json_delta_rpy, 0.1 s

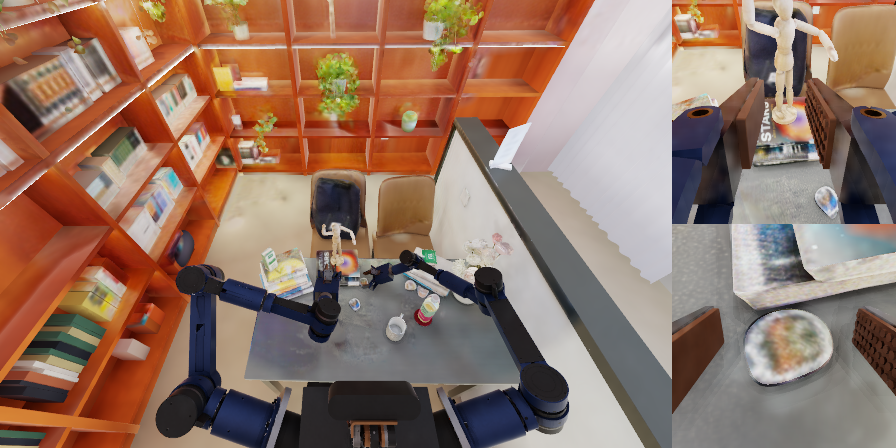R 606 -67 25, 13 68 -72, 98 -18 0, 71. L 463 93 383, 89 -6 -45, -7 -100 1, 25. Camera -75 57 1256, 66 1 -75, 0 -100 -2

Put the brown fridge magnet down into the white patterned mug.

{"right": {"position": {"x": -0.2, "y": 0.4, "z": -0.5}, "grip": 0.96}}
